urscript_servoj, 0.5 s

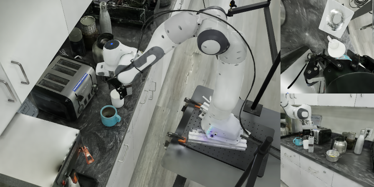R joints 4 9 9 -128 0 138 -56, 524 129 85, 0 1 -100, -93 37 0, 88. Camera -20 952 1315, 27 -56 -78, -90 -44 0
servoj([0.0764, 0.1608, 0.1655, -2.2399, 0.0066, 2.4007, -0.9785])
rq_move(0)

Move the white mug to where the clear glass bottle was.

servoj([0.0819, 0.2104, 0.1606, -2.2655, -0.0057, 2.4744, -0.9625])
